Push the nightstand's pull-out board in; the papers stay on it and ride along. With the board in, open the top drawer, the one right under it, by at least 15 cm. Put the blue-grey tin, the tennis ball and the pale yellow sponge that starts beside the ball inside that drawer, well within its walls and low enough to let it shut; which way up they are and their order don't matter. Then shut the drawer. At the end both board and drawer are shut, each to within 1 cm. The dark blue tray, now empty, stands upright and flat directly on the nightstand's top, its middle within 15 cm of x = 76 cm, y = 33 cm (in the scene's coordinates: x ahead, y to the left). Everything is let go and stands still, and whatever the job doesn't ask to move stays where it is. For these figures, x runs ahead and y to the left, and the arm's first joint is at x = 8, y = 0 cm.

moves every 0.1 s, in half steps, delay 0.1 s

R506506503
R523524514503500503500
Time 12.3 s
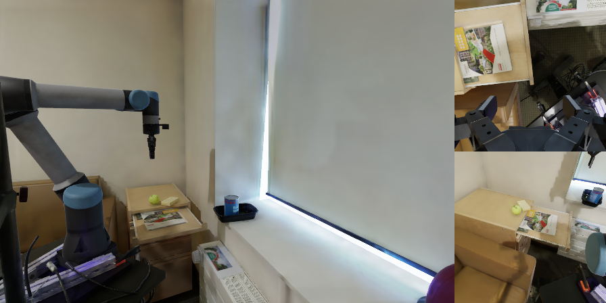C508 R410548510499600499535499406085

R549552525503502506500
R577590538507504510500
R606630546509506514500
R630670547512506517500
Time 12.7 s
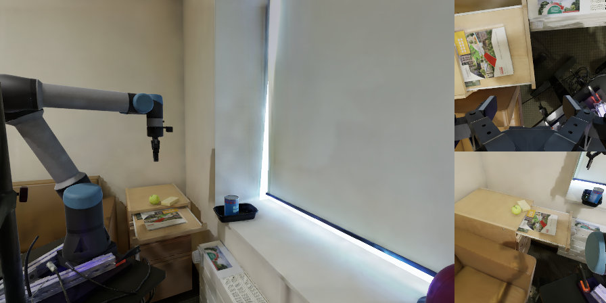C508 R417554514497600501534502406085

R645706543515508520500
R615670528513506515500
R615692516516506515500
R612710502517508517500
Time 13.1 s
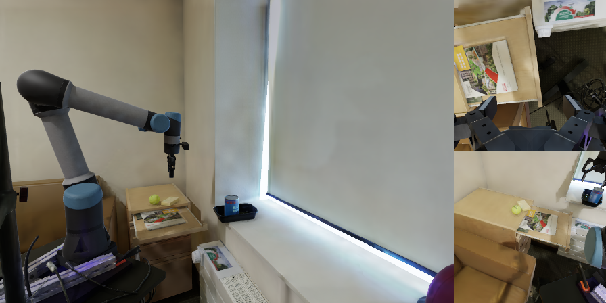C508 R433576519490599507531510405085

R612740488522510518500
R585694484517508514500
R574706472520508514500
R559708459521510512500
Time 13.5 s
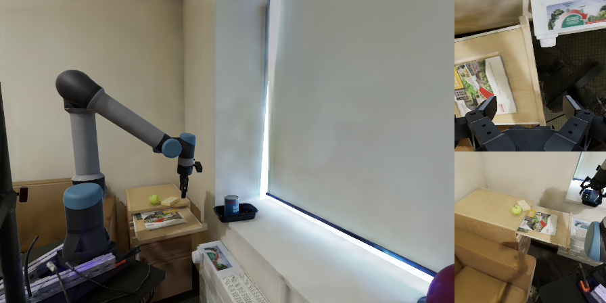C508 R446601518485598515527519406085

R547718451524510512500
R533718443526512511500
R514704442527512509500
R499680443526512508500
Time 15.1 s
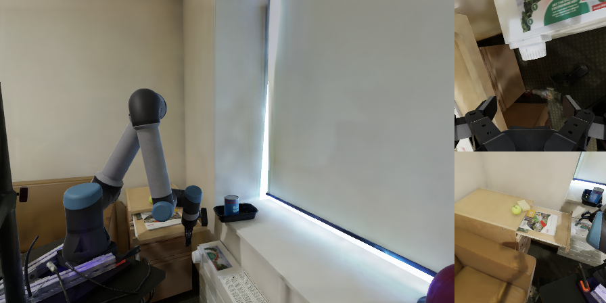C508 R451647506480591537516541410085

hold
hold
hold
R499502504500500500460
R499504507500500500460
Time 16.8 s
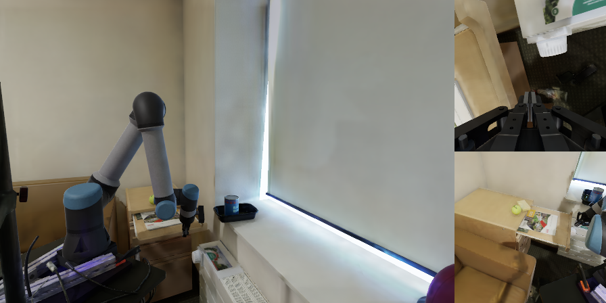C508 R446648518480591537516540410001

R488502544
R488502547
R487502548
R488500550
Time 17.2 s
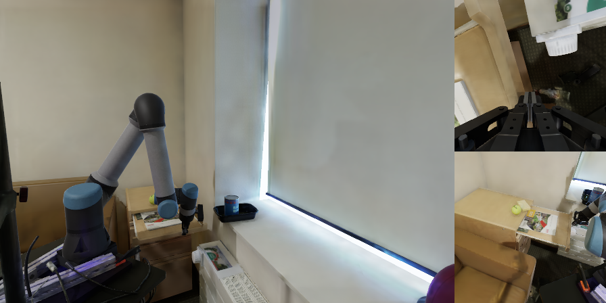C508 R444649523480591537516540410001

R487500551
R489500543
R489500543
R488500544
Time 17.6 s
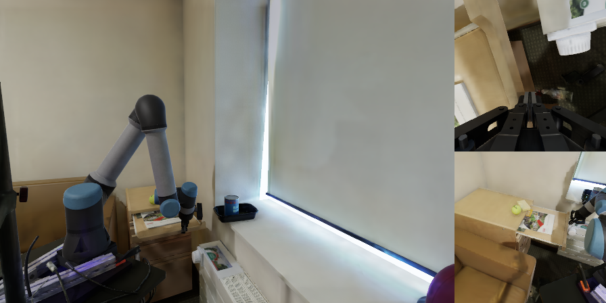C508 R442649528480591537516540410001

R488500547
R487500548
R487500551
R487500551
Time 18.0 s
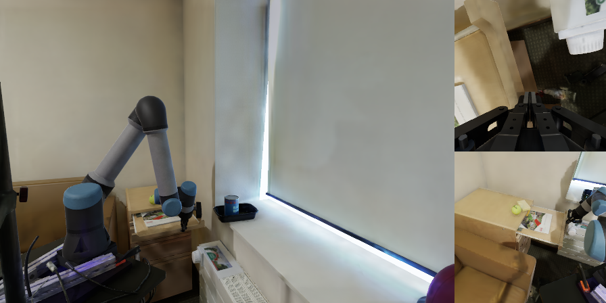C508 R440649533480591537516540410001

R487500551
R489500543
R488500544
R488500544
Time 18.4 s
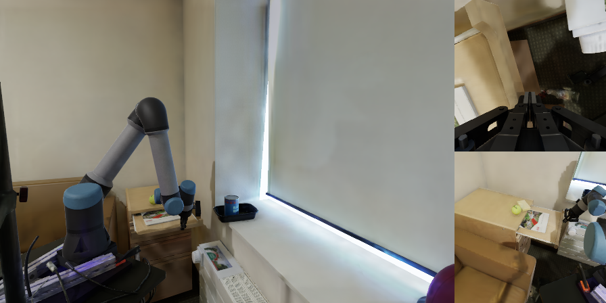C508 R439649538480591537516540410001

R488500547
R487498548
R485498550
R487498551
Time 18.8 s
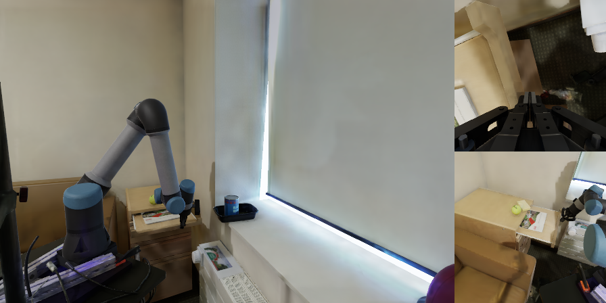C508 R437649543480591537516540410001

R487500551
R489500543
R488500544513508498499
R487500546524514498499
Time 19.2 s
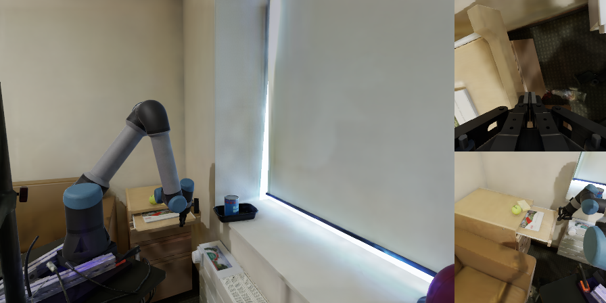C508 R435649548480591537516540410001

R489500540527514498499
R488500541532518498499
R485500541537520499499
R488500536531518499499
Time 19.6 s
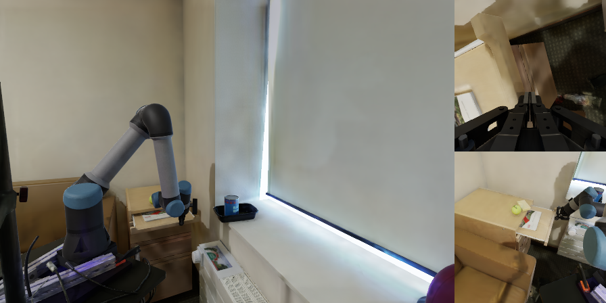C508 R434650553483586547511549414001

R487500537534518499499
R487500540537520499499
R488500536534518499499
R487502537537520499499
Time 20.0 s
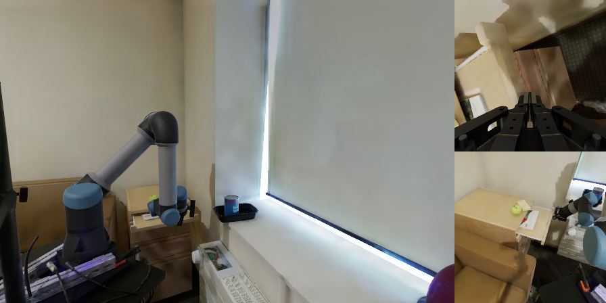C508 R432650558489578562504563422001

R485502538538520498499
R487502534534518499499
R484500537535518498499
R484500540537520499499
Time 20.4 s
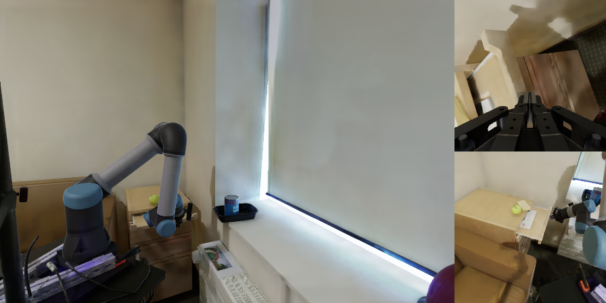C508 R431651562494568573498573432001

R487500537534518499499
R484498540537518499499
R482498541537520499499
R485498538534516499499
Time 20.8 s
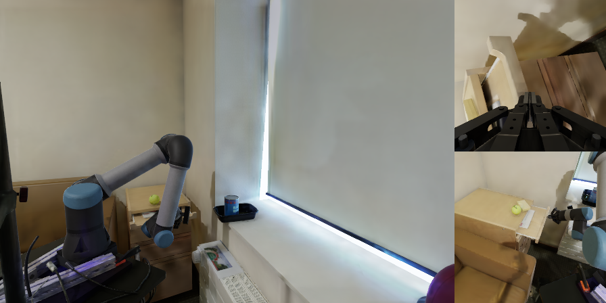C508 R429651567501556583493583444001

R484498540537518499499
R482496541537518499499
R484496540534518499499
R482496541537518499499
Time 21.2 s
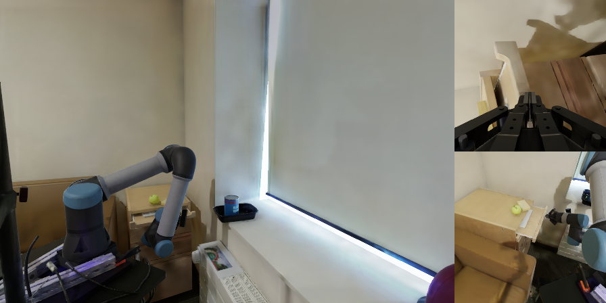C508 R428650572508544590490590457001

R482498541537520499499
R484498540535518498499
R484498540537518499499
R482496541537520499499
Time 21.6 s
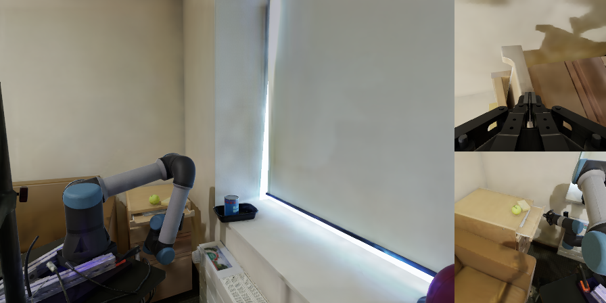C508 R426650577515530594488595472001

R484496540535518498499
R482496541537520499499
R484496543540520499499
R487496537537518499499
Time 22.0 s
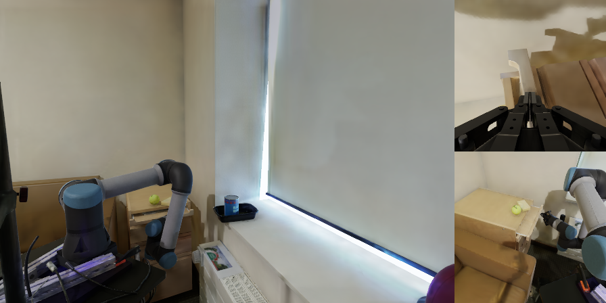C508 R424650581523516596486598487001

R485496538540520499499
R485496538542522499499
R488496533534518499499
R487496534537518499499
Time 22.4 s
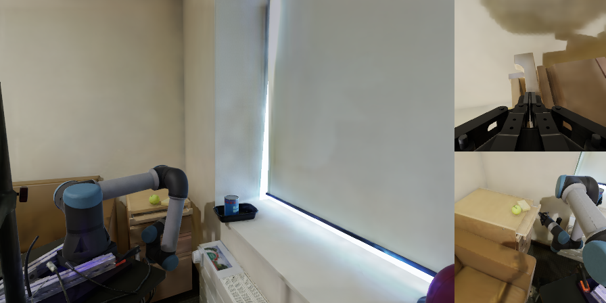C508 R423650586531503595486599502001

R487496537540520499499
R488496533534518499499
R485496536525512500499
R482498536517508500499
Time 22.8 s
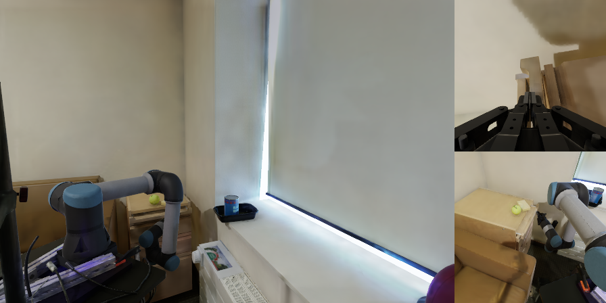C508 R421650590539487591488597519001

R481498534510504501499
R484498531
R485498527
R488498521
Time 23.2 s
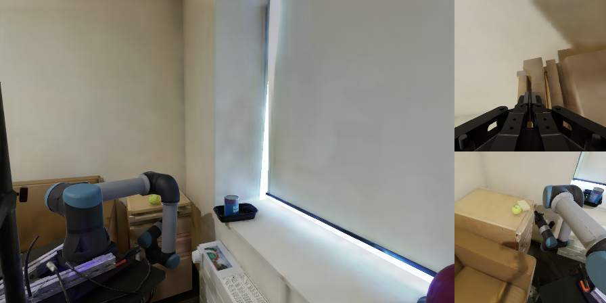C508 R419650594540484590488597523001

R490498519
R490498516
R493498513
R492498511
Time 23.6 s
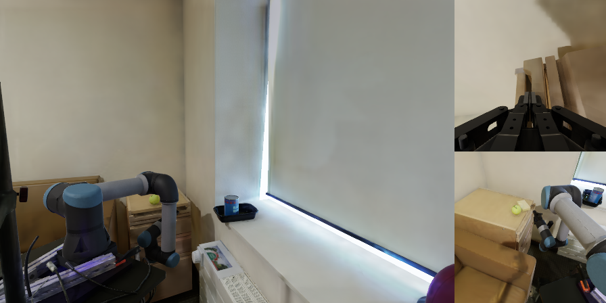C508 R419650596541484590488597523001

R493498510
R500498497
R505498489
R509498479
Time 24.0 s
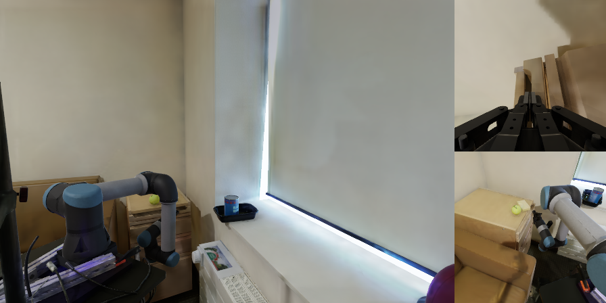C508 R418650596541484590488597523001

R514498474
R511498477
R511504486500500500540
R511510491500500500540
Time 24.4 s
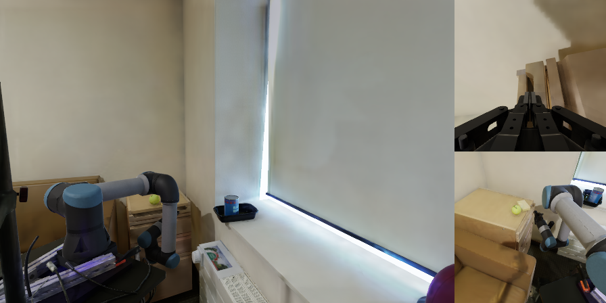C508 R420649593540484590488597523001

R511516497500500500540
R511518500500500500540
R511518503500500500532
R511518503500500500516
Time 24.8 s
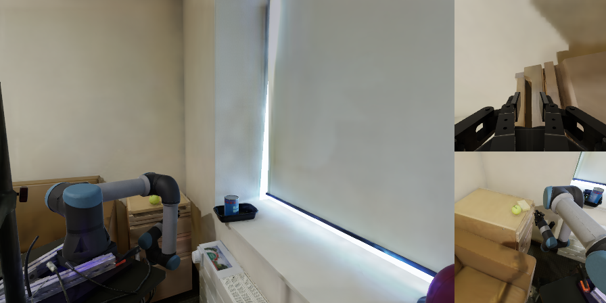C508 R421651593540484590488597523034

R510516504
R507516504
R504514504
R501512504
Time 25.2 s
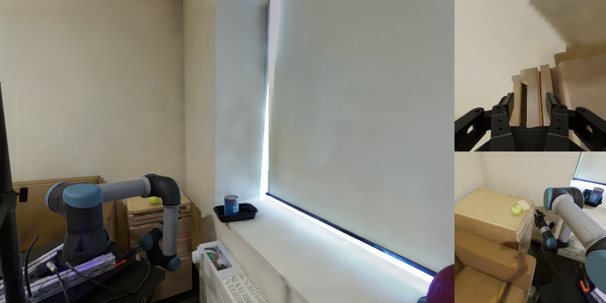C508 R422653593540484590488597522042

R500512503
R500510503
R500510503
R499508504
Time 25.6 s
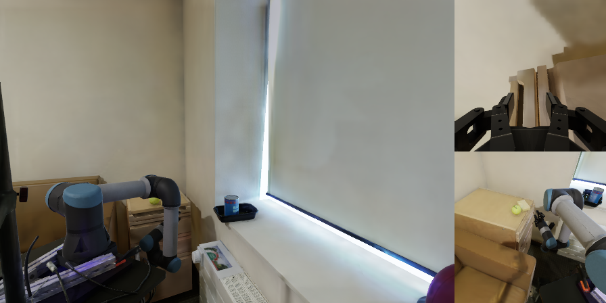C508 R422655593540484590488597522042

R499508504
R499508504
R499508504
R497508503
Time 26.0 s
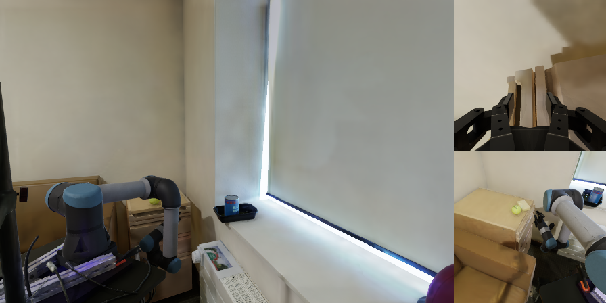C508 R422656594540484590488597522042

R497508503
R497508503
R497508503
R497508503
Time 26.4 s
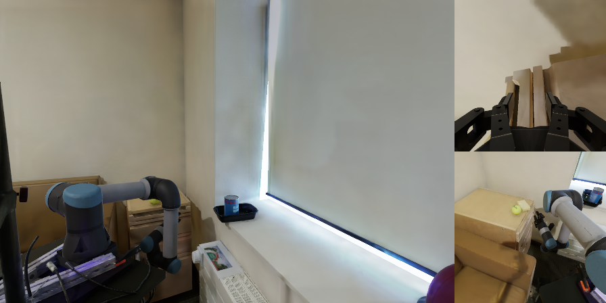C508 R422657594540484590488597522042

R497506503
R497504503
hold
hold
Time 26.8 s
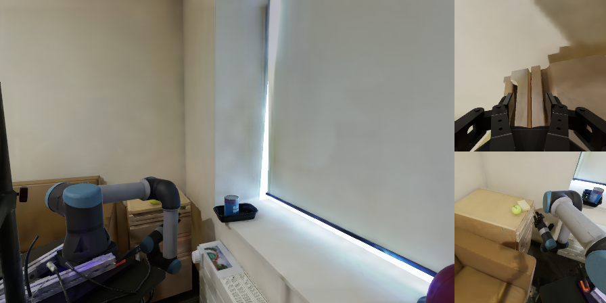C508 R422657594540484590488597522042

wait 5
R499500504
R496498507
R496498510
R495498511
R495496511
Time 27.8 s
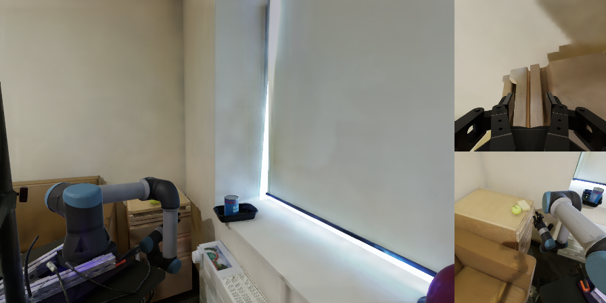C508 R421658595540484590488597523042

R495496511
R495496511
R495494511
R496494510
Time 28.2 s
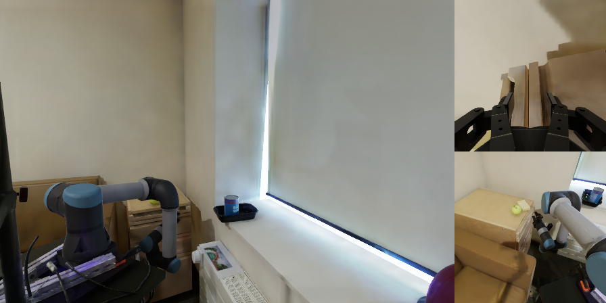C508 R420658596540484590488597522042

R496494510
R499494510
R499492510
R500490508
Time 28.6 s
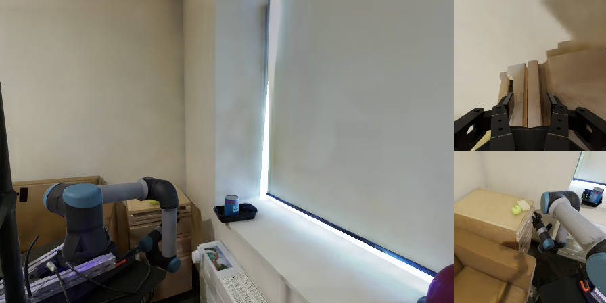C508 R420658597540484590488597522042

R499488510
R500484508
R500480506
R501482504
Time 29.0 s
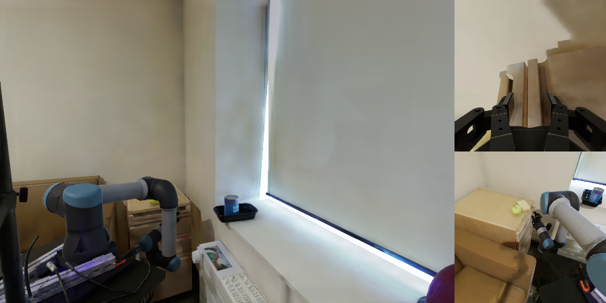C508 R419657598540484590488597522042

R501484504
R501488504
R500490503
R501490501
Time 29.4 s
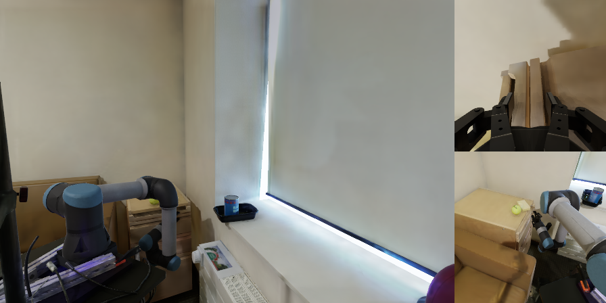C508 R419657598540484590488597522042

R501490501
R501492501
R501494501
R501496501
R501496501
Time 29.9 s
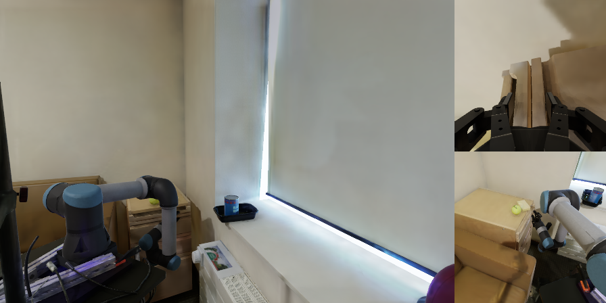C508 R419656598540484590488597522043

R501496501
R507498490
R511498480
R514498474
R518498467
R520498461
R523498459
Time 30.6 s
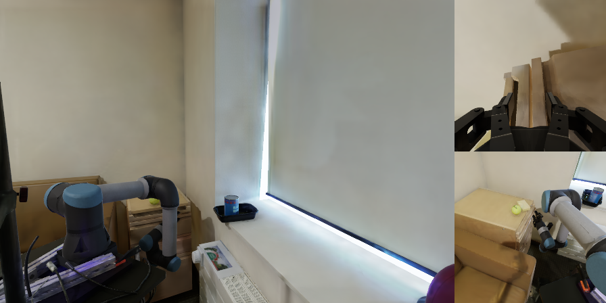C508 R421656595540485590488597522043

R525498454
R526500453
R525500451
R523500456
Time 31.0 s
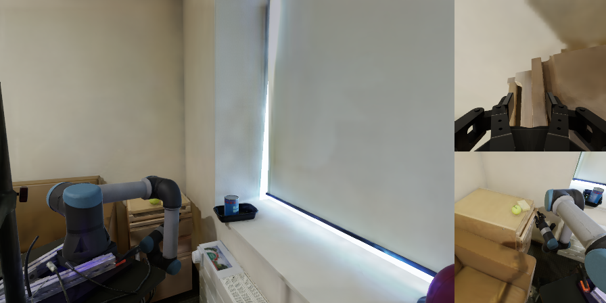C508 R423656590540485590488597522043

R523498456
R523498456
R525500454
R525500451
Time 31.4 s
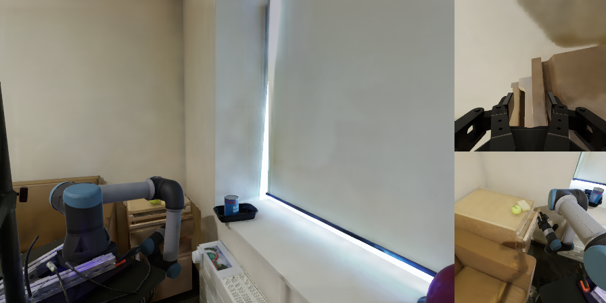C508 R425656586540485590488597522043

R526500450
R526500450
R523498456
R523498456
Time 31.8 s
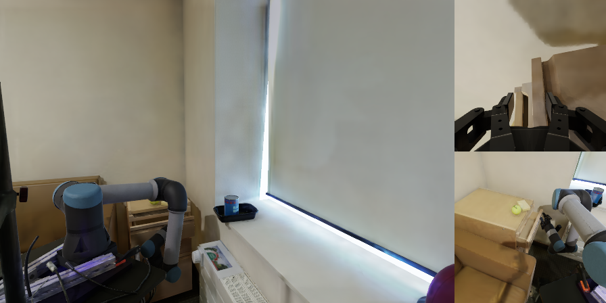C508 R428656581540485590488597522043

R523500456
R525500454
R525500451
R526500450
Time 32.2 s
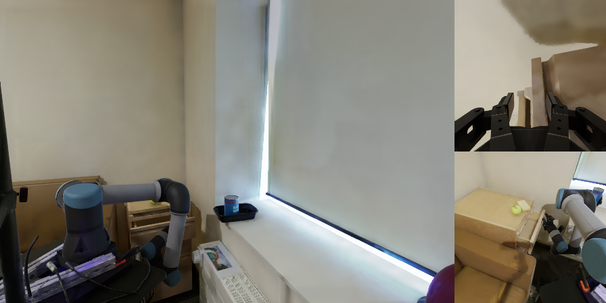C508 R431656576540485590488597522043

R526500450
R523500456
R523500456
R525500454
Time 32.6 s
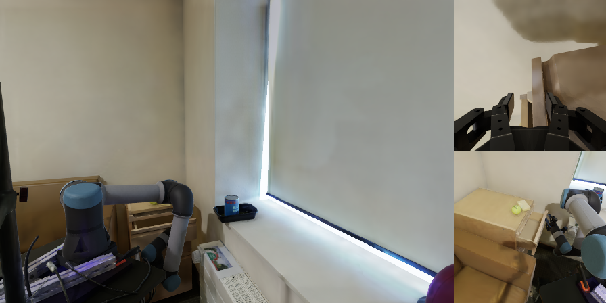C508 R433656570540485590488597522043

R526500453
R525500451
R526500450
R526500450
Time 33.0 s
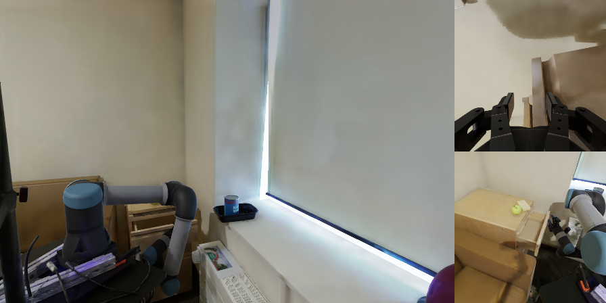C508 R435656566540484590488597522043

R523500456
R522504457
R522510457
R522514457
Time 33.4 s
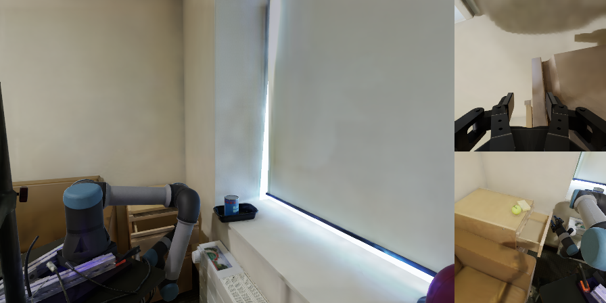C508 R438656561540484590488597522043

R526516458501508501500
R529516461499512504500
R530514465497520506500
R532510470497524509500
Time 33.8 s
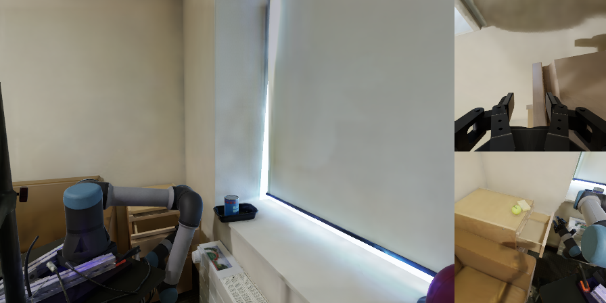C508 R442657556543484589489597523042

R529496473497526509500
R525482477496526510500
R518444484496520507500
R510408490497514506500
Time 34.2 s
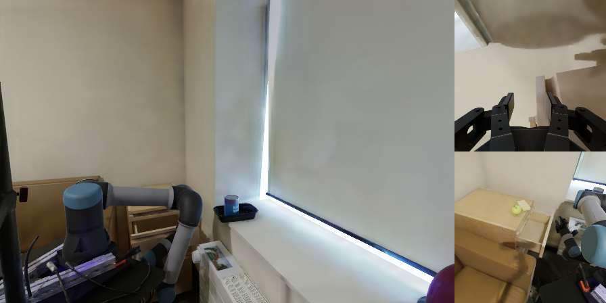C508 R446655553552486584489597523042

R500418500487508510500
R490440507480504515500
R481466517466502523500
R472486523458502529500
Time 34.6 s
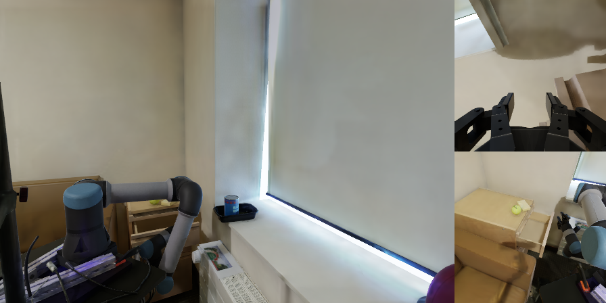C508 R446646553555491583486597520042

R468496527451502533500
R464502529448500536500
R469504523458500529500
R466504520460500528500
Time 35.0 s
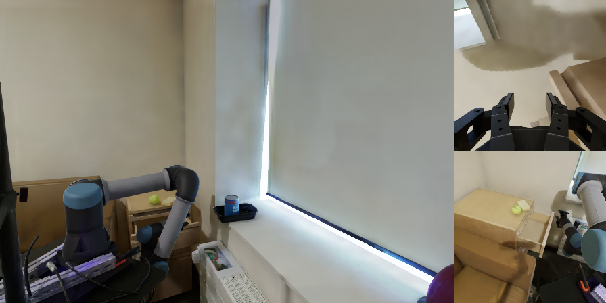C508 R443644557555516582472596500042

R466502520460500528500
R469502518465500525500
R465500519464500526500
R462498519465500525500
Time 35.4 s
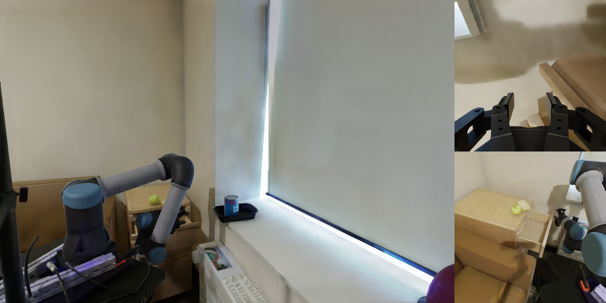C508 R439643560553533578463592486042

R459496519464500526500
R458494521465500525500
R457492519466500523500
R455490518469500520500
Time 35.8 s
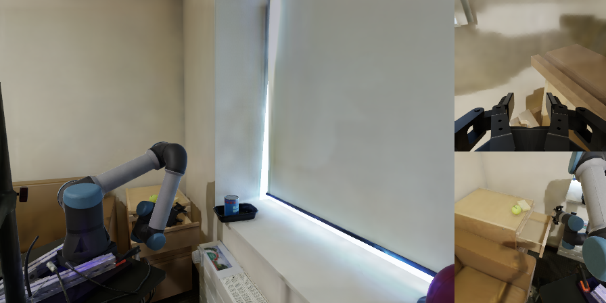C508 R435642562549549572454585474042

R456490516471500519500
R463492512476502516500
R440476520472502520508
R414460528465502525508
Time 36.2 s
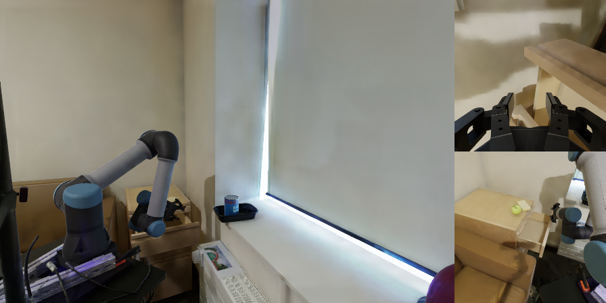C508 R430640565545560566448578465042

R383440538461500529513
R362426542457500531513
R349416544457500531512
R380434532466500523510
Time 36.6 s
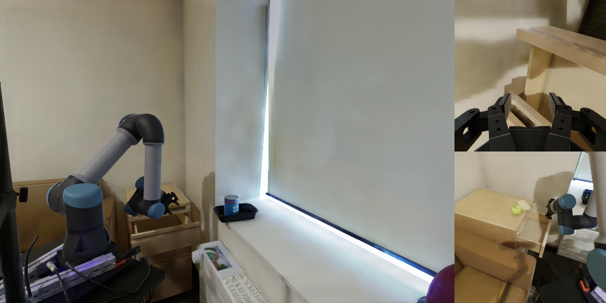C508 R417632570537575555439564453053

R379430533465500522506
R382426545464502523510
R375416560458502526507
R378408580454502531512
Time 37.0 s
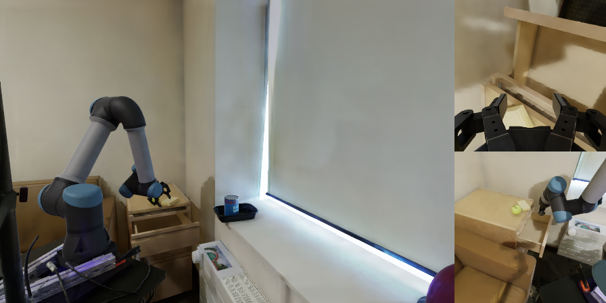C508 R404624574530584545434553446060

R383402596448500534512
R412422577461500526515
R422422584460500528513
R428420592458500529509
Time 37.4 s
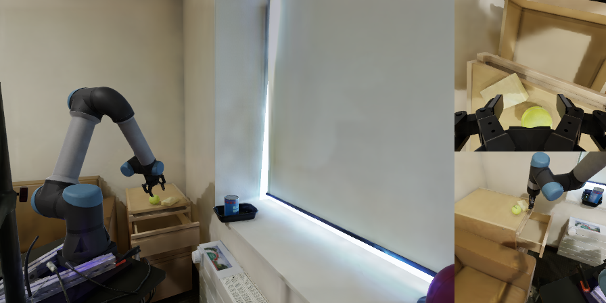C508 R390612586518595527428531437072

R433424599457502531511
R435424602455502529507
R445438586461502526507
R453452572468500522507
